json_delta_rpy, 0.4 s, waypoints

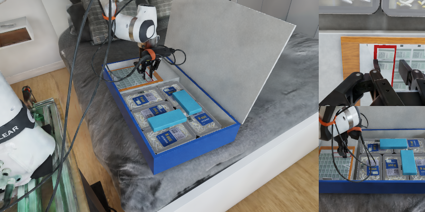R 474 437 102, -13 3 -99, -99 -4 13, 36. Camera 216 -453 682, 24 72 -65, 91 -40 -11

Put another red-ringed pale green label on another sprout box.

{"arm": {"position": {"x": 2.7, "y": 2.9, "z": -2.9}, "rotation": {"roll": 0.6, "pitch": -0.5, "yaw": 0.0}}}
